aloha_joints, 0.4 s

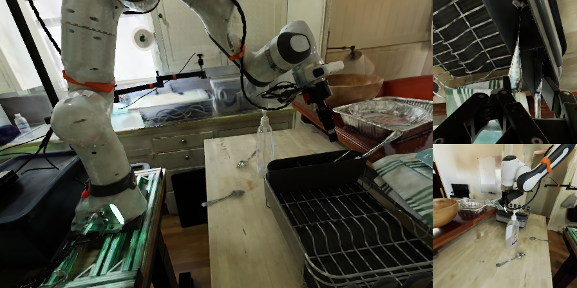R joints 12 20 -8 -110 -36 137 57, 667 -28 219, 22 -43 -88, 49 83 -28, 38. Camera 288 -562 514, 5 90 -44, 99 -11 -10
[0.204, 0.353, -0.139, -1.926, -0.634, 2.387, 0.995, 0.45]

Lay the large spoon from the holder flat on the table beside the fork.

[0.237, 0.462, -0.187, -1.839, -0.714, 2.345, 1.100, 0.46]
